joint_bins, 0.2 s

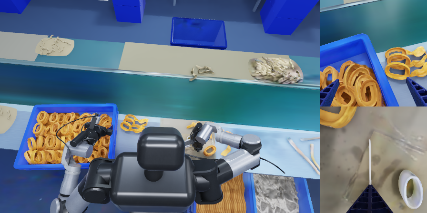R joints -51 -74 78 -112 -68 54 -140, 269 -268 12, -3 15 -99, 96 27 1, 1. L joints 24 37 27 -142 55 59 98, 346 324 218, 79 -20 -58, -28 -96 -5, 103. Camera -83 -14 1275, 47 -1 -88, 1 -100 2

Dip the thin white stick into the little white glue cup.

119 114 123 110 117 138 130 0 128 128 128 128 128 128 128 255
